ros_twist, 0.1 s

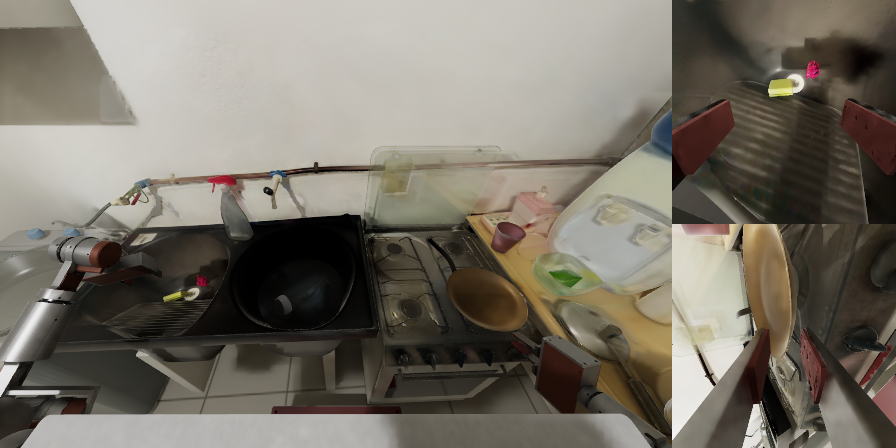R 319 -504 91, 87 14 -48, -47 -7 -88, 23. L 535 670 87, 38 14 -91, 35 -94 0, 83. Base. Camera 60 -1 753, 75 0 -66, 0 -100 0

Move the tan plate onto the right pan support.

finished: true
